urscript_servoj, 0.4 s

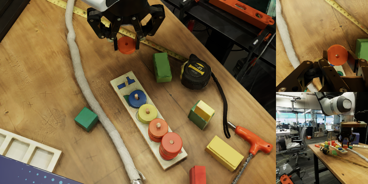R joints -7 5 2 -134 1 140 -52, 512 -46 79, 0 -1 -100, -72 69 -1, 36. Camera 777 203 560, -36 -29 -88, -66 75 2
servoj([-0.1306, 0.0922, 0.0378, -2.3424, 0.0145, 2.4444, -0.9095])
rq_move(144)

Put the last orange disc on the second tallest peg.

servoj([-0.0709, 0.1777, 0.1028, -2.2121, 0.0058, 2.3883, -0.9894])
rq_move(200)
